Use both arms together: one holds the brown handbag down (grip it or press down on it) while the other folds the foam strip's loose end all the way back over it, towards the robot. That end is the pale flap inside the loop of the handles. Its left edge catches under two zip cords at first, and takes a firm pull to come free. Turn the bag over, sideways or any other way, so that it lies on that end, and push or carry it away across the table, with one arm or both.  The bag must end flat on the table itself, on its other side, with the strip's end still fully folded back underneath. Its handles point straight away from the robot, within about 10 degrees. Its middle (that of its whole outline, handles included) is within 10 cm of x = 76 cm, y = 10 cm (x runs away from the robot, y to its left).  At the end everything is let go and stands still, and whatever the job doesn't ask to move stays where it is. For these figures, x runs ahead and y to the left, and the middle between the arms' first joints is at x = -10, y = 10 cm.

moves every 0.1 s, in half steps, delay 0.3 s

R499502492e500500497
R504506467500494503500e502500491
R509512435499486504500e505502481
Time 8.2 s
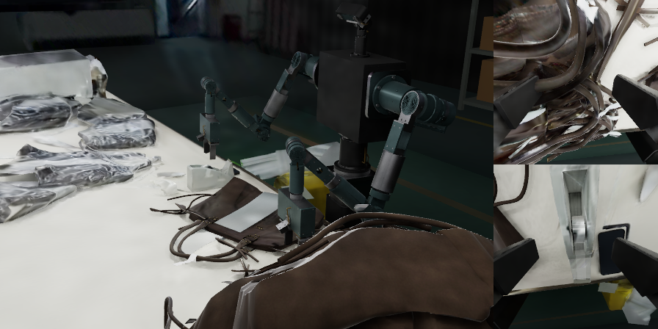C520 R461691792496600500466499594080e518676822 L534695597501600501465499594080e596678613

R517518406498482506500e507502472
R525520381498478509500e508502468
R539520361497474510500e509500464
R554518348494472511500e512500460
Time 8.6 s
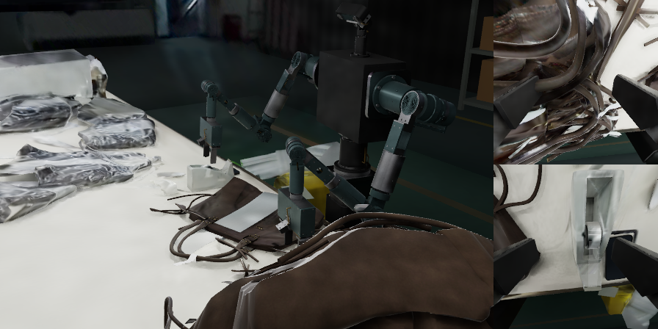C520 R461694783493600500461498592080e519677820 L534695597500600501465499594080e596678613

R568516344491470511500e513498459
R581512347490470512500e512498460
R592510356490470512500e509496464
R596506369490472510500e509496466
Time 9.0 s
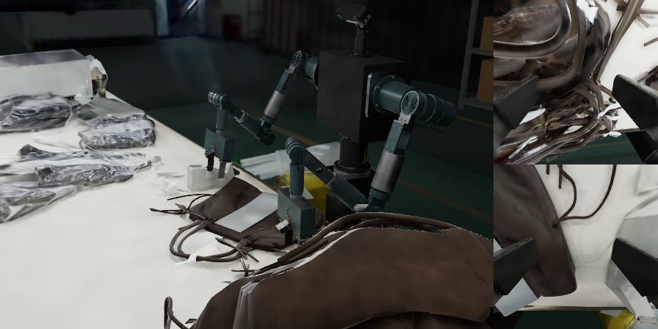C520 R472699747484598491442498582080e522677811 L534695597500600501465499594080e596678613

R594504391491474508500e507494469
R582502415492478506500e505496478
R565502442493484505500e504496485
R541502469497490503500e502498491
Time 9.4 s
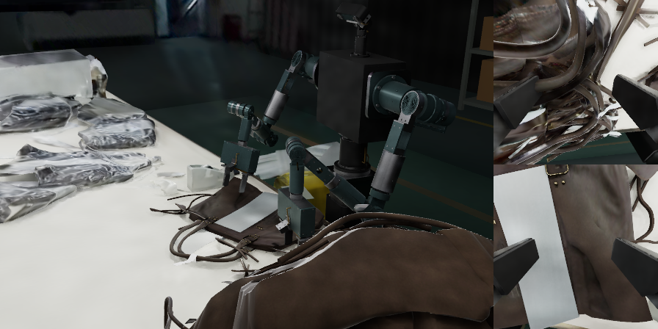C520 R489700721479596480429499570080e524676805 L534695597500600501465499594080e596678613

R515502491e500498497
hold
hold
hold
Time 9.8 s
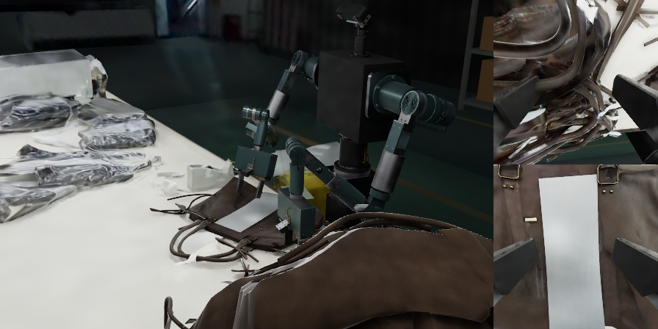C520 R501700709479594473422500563080e525676801 L534695597500600501465499594080e596678613

hold
L493502502e499500502
L476506511502496507500e497500503
L451512519506492512500e496500505
L432516530507488516500e491498508
L415518541509484520500e490500512
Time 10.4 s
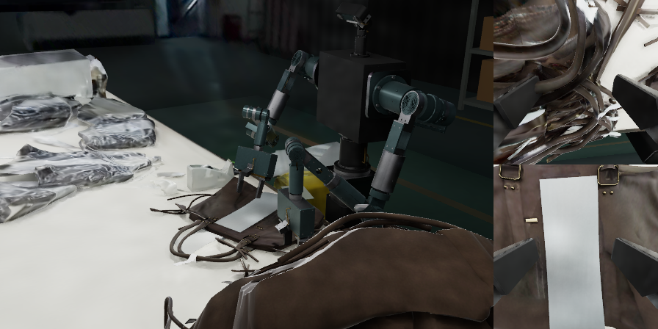C520 R501700709479594473422500563080e525676801 L533696597499600502464498593080e596678613

L401520551514482521500e486498514
L391516561517480524500e486498514
L386512570521476525500e485498516
L386508577524474525500e485498519
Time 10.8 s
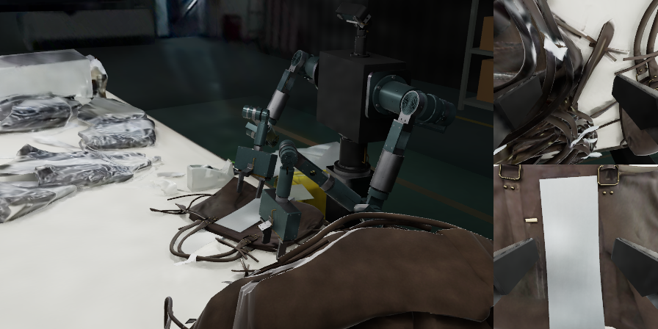C520 R501700709479594473422500563080e525676801 L516699604484598507456486589080e594678615

L390502581527476524500e485498519
L396498583531476522500e486498517
L403492581532476521500e485496516
L412488576530478517500e485496516
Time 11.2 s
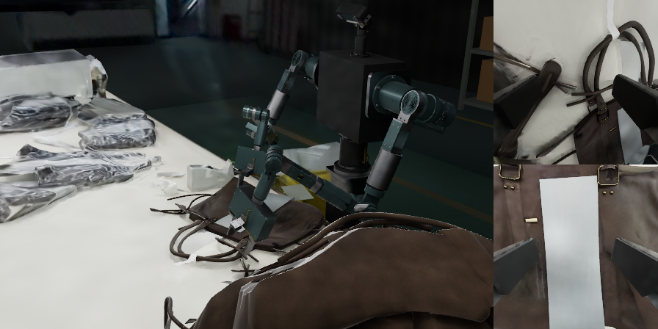C520 R501700709479594473422500563080e525676801 L490701620463591519445462574080e590677618

L424488567530480514500e486496514
L436486559527482512500e490496512
L452488546522486508500e491498511
L467488535518490507500e494498508
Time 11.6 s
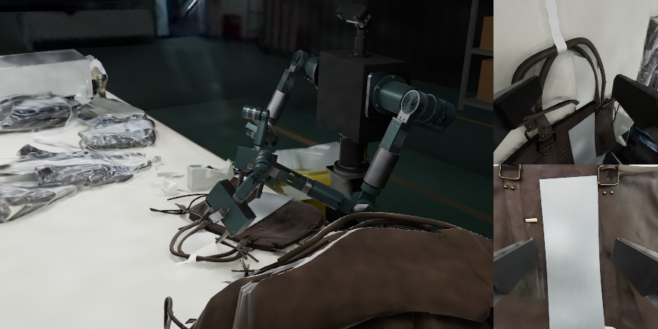C520 R501700709479594473422500563080e525676801 L469699637445577531441438551080e587677622

L482494519509494505500e497500503
L495500506e499500502
hold
hold
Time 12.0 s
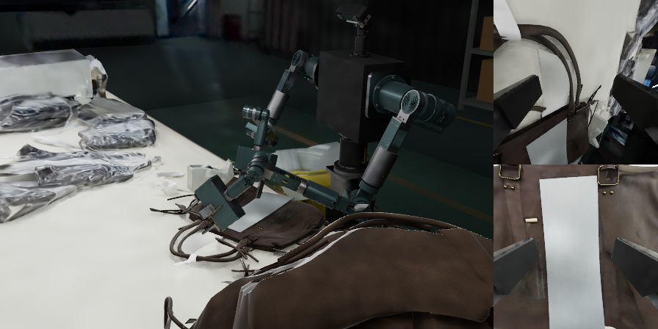C520 R501700709479594473422500563080e525676801 L459696646436568536442427535080e586676624

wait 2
R501524498e499502514
R503576497e493506541
R503612505500498500500e489506558
R504596514e491504549
R501544511e495502522
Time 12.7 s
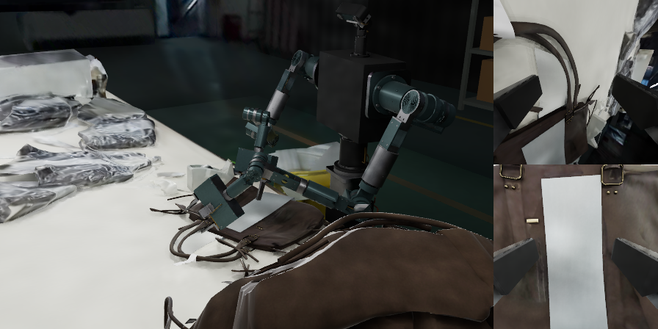C520 R501704708478594472422500562080e524676803 L459696647436568536442426535080e586676624

R499508504
hold
hold
hold
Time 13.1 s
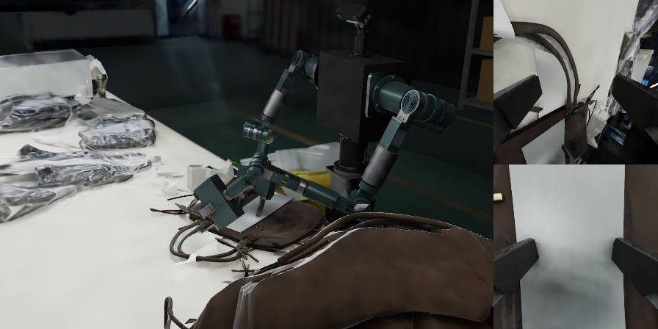C520 R501719709478594473421500562080e523676810 L459696647436568536442426535080e586676624

L492538501e502504510
L483614502e511512527
L489630504e513512531
L500566503e507506516
L502514501
hold
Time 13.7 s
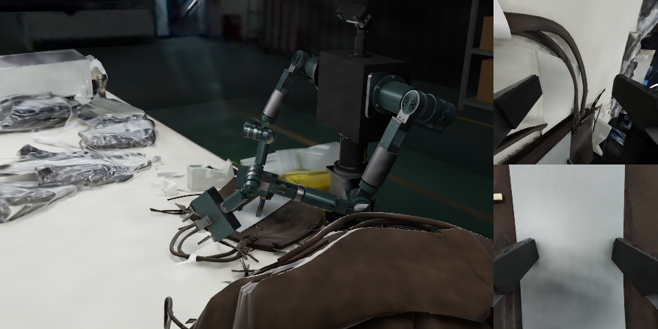C520 R501719709478594473421500562080e523676810 L456710647436567536442426534080e586677627

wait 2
L493500505
L488500508
L485502509
L484502510e489490473
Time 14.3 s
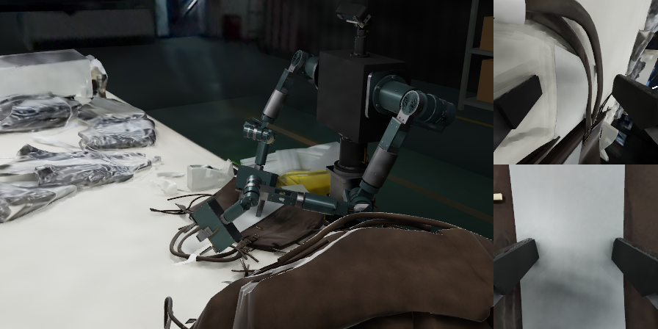C520 R501719709478594473421500562080e523676810 L456716648436568537441427534080e587678628

L487500510e489488466
L489500507
L489496507502498501500
L491494508503498505500
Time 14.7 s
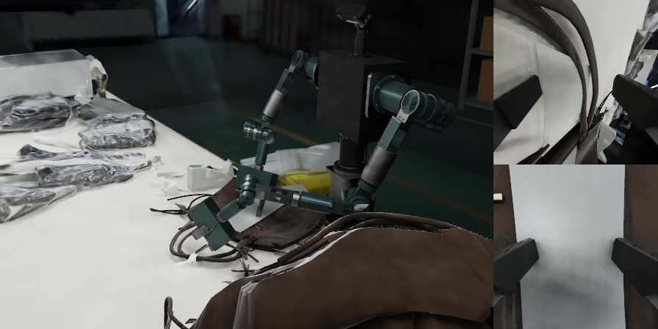C520 R501719709478594473421500562080e523676810 L453716650436568537442426534080e585676627

L494488508507500511500e513504475
L496486505509500515500e521506468
L500484497507500513500
L501482498508500512500
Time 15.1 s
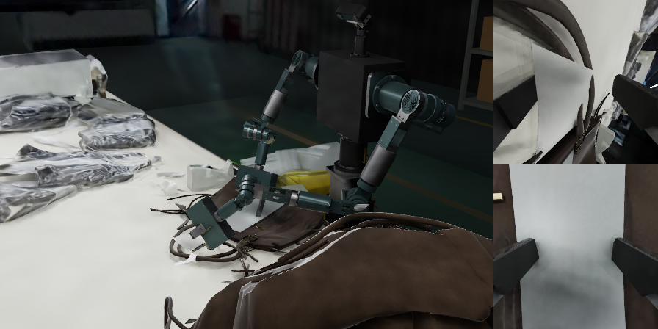C520 R501719709478594473421500562080e523676810 L450714651434565537444424533080e584676625

L498478499507500511500
L499478502505500507500
L499478502
L500476503502500504500
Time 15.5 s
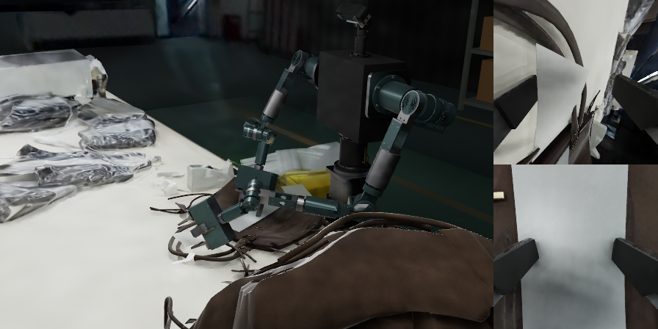C520 R501718709478594473421500562080e523676810 L451711652428556541452417528080e589677621

L499472504e503498484
L499474504e500496484
L499474504
L499472507
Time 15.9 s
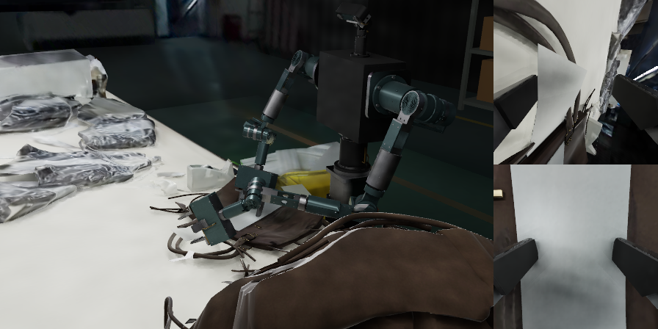C520 R501718709478594473421500562080e523676810 L451707652426553542455415527080e590678621

L499480504
L504486508
L508480512
L509478515
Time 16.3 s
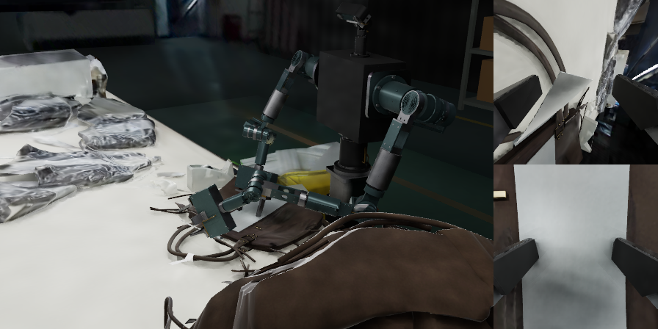C520 R501718709478594473421500562080e523676810 L450701653426552542455414526080e589677620

L504486508
L505488509e503500490
L510482513e505500491
L511482514
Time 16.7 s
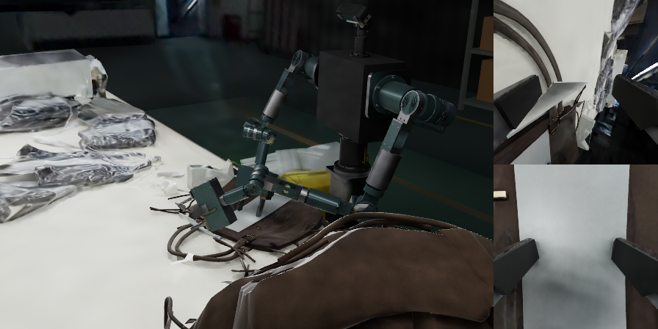C520 R501718709478594473421500562080e523676810 L451695655425551542456414526080e589677620

L510482516
L510484513
L510484513
L511484514
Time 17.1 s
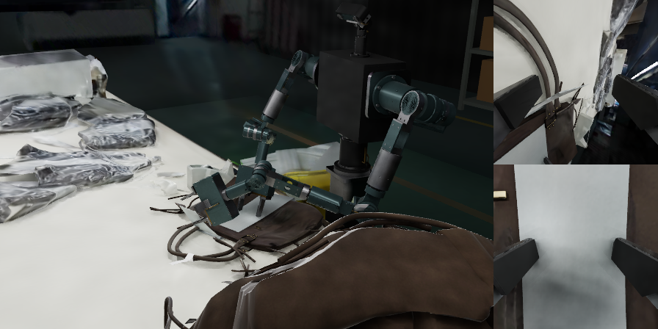C520 R501718709478594473421500562080e523676810 L453692658425551542456414526080e590678620

L512482517
L513482519e505502494
L512482517e503500490
L511486514
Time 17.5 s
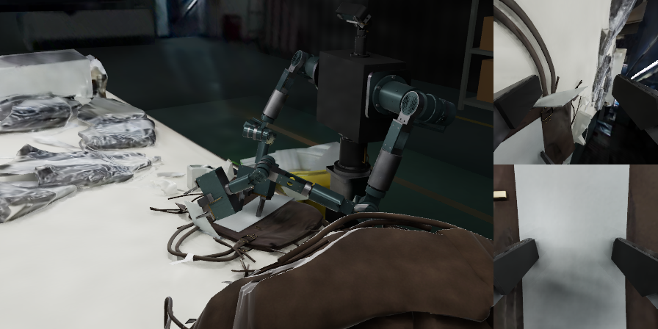C520 R501718709478594473421500562080e523676810 L456688662425551542456414526080e590678621

L515488517
L515488520
L515488520
L513488519
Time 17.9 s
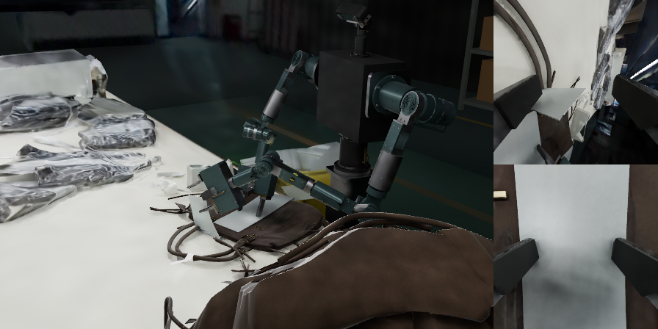C520 R501718709478594473421500562080e523676810 L458685665425551542456414526080e591679621

L515492520
L516494521e508504494
L518494522e508502491
L516494521
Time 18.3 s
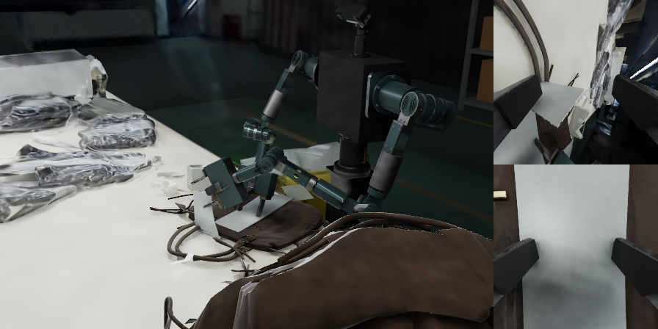C520 R501718709478594473421500562080e523676810 L461682669425551542456414526080e592680623

L515494520
L515498520
L518500522
L518500522e510504498
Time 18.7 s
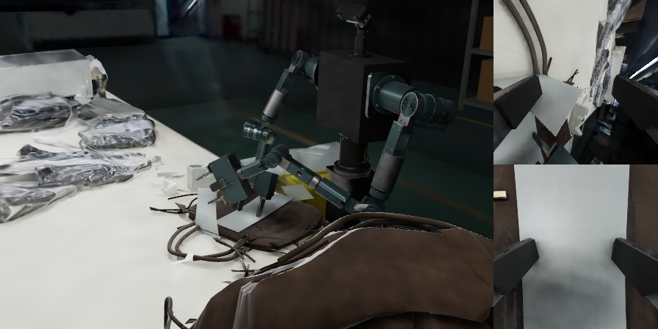C520 R501718709478594473421500562080e523676810 L464681673425551542456414526080e594681623

L518500522e508504494
L516502521
L516504521
L516508521
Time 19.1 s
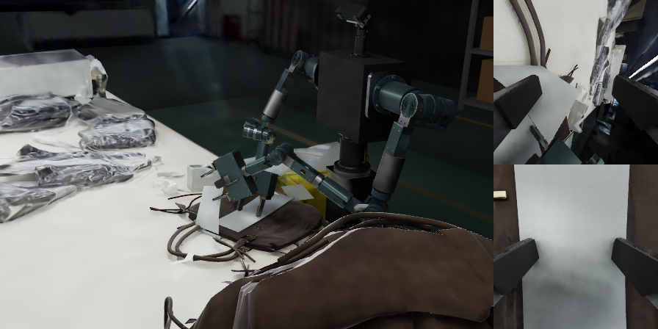C520 R501718709478594473421500562080e523676810 L468680678425551542456414526080e596682625

L516508521
L518508522e509504495
L516506521e508502491
L515510520
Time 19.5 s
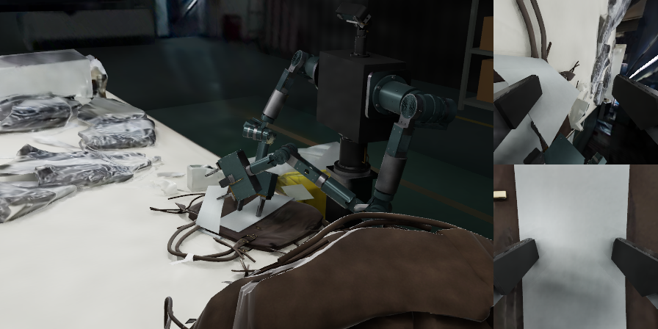C520 R501718709478594473421500562080e523676810 L471681682425551542456414526080e598683626

L515512520
L515514520
L515512520
L516512518e509504495
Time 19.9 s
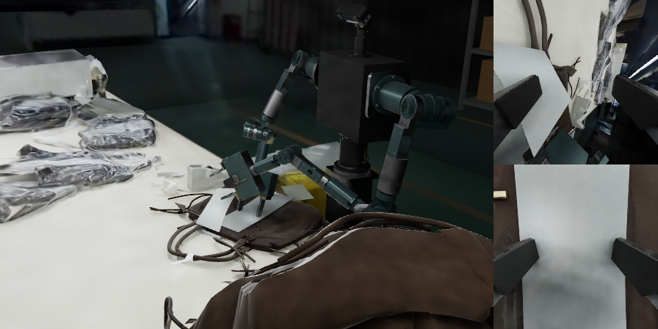C520 R501718709478594473421500562080e523676810 L475683687425551542456414526080e600684627

R506500505 L510498503499502507500e512500476
R511502512500504500500 L504486485496504515500
R510502513500508500500 L505484478496506515500
R513500513500506500500 L506482479496506515500
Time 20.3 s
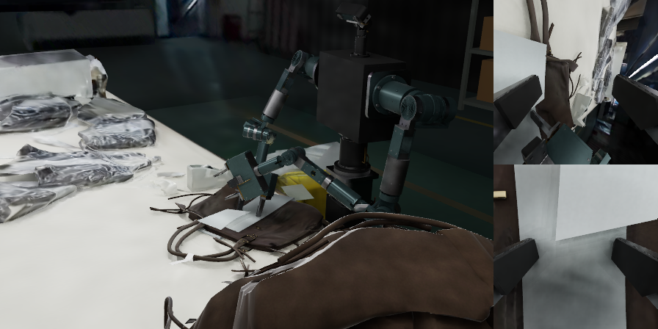C520 R502718709478594472421500562080e523677810 L478684691425550543457413526080e603685627

R509500508 L503490487498502509500
R506502508501504498500 L503492490498502509500
R510502513501508498500 L503484484496504515500
R511500514498508499500 L504484480496506515500
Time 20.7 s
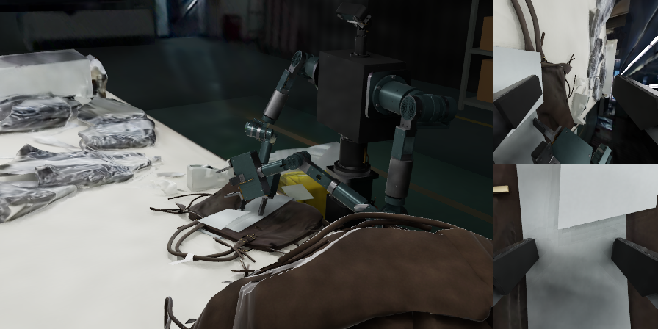C520 R504718711477593472423500564080e524678812 L479681687421543544468410529080e606685621

R514502514498506499500 L505484481496506515500
R508502509 L503492487496502507500
R503490503 L503492487496502507500
R502478501 L503482484497506513500e510488459
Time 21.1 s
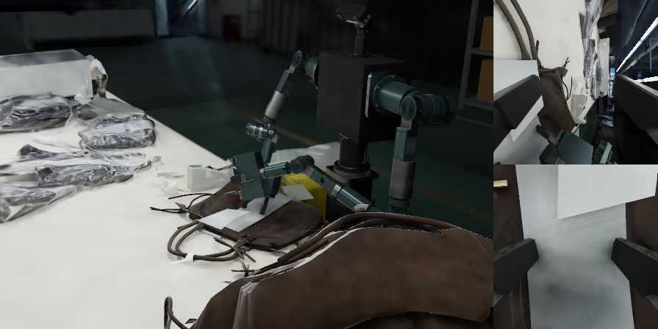C520 R505718713476593473425500567080e525678813 L479677684419535546479408533080e609685616

R500474500e479488494 L505484481496506515500e510486454
R498472499e477486494 L505486481496504515500
R498480499 L503492487498502509500
R498486499500500500478 L502496491498502506489
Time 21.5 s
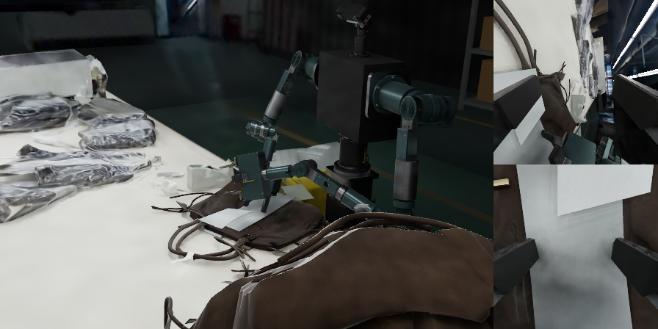C520 R507716715477594474427501568080e525678813 L480674681417530548487407535080e612684610

R500484500500500500478 L502494494498502506489
R500484500499500502493 L501494493498502506500
R500486500 L501494493e499488476
R498486499e484488495 L501496493499502504500e499488476
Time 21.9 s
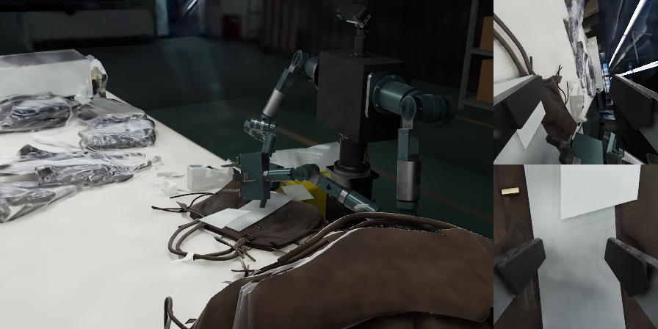C520 R507712715477594475427500568063e522676812 L481672679416524549495407537072e614682605

R498486499e481488495 L502496494
R497488500 L502498494497500503500
R500490500 L501496496
R500492500 L500496497500502503500
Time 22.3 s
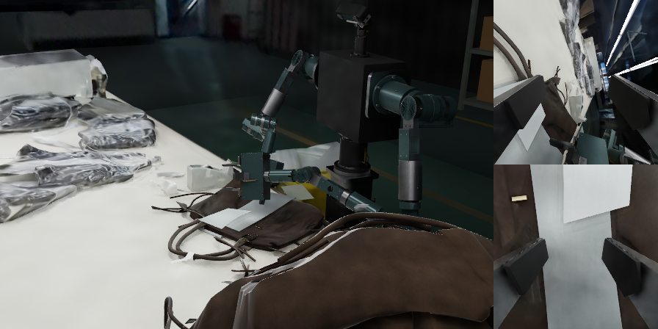C520 R507709715477594474427501568059e520675812 L481670677416521550499407538070e614681601

R498492499 L500498497e498490483
R498492499 L501500496499500502500
R500492500e484488497 L501498498
R500494500e483488499 L501498498499502502500
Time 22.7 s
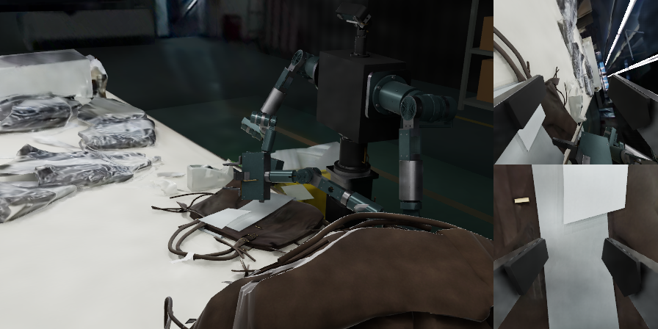C520 R507707715477594474427500568059e519674811 L481669676416520551502408538070e615680599

R497494500 L500498497
R500496500 L500498497500500503500
R500496500 L501498498
R500494500 L501500498e499494489
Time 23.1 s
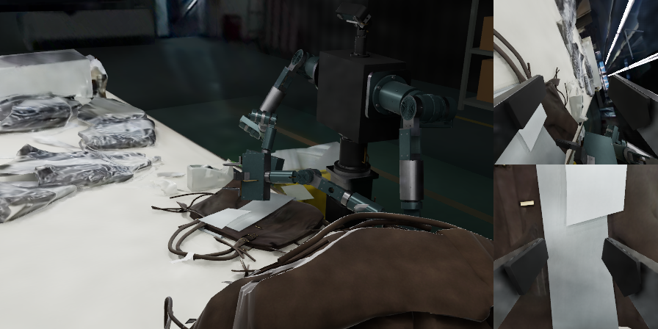C520 R507705714477594474427501568059e517673811 L481669675416519551503408539070e615679597

R500494500 L500498497499500502500e497492485
R500496500e484488497
R498496499e483486499 L501498498499502502500
R497494500 L501498498
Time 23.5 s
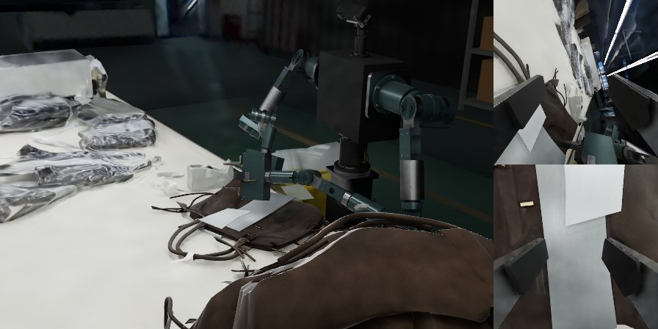C520 R507705715477594474427501568059e516672811 L482669675416518551504408539070e615678596

R500494500 L500498497
R500496500 L500498497500500503500
hold
hold
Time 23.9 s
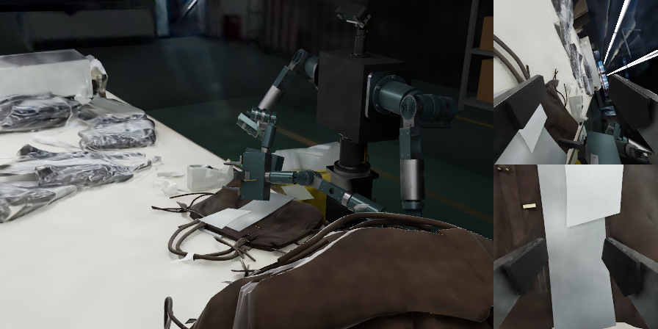C520 R507703715477594474427501568059e514671810 L482668675416517552506409540070e614677595

Re491492498
Re491492498
hold
hold
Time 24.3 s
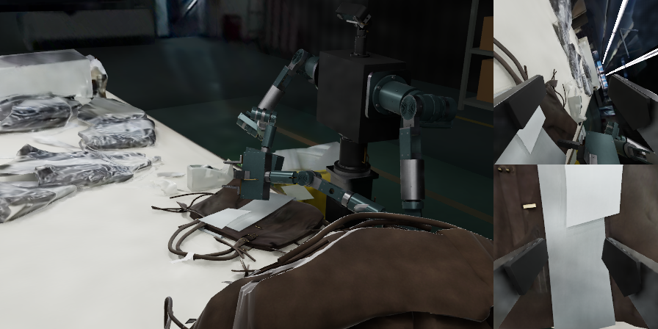C520 R507703715477594474427501568059e514671810 L482667675416516552507408539070e614677594

hold
L497498497e498500499
L489488491499498504500e496498499
L478476482498498512500e494498498
L469466472499496517500e491496498
L461454463497494523500e487494497
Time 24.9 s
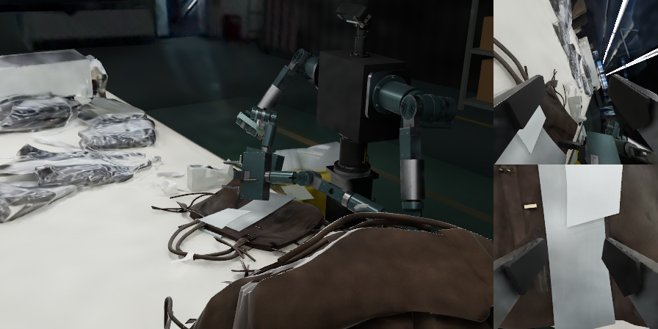C520 R507703715477594474427501568059e513670810 L481667675416516552507409540070e614677594

L457444457496496527500e483492496
L455434451494496529500e478490495
L456426446493496533500e475490495
L459418443492496538500e475488495
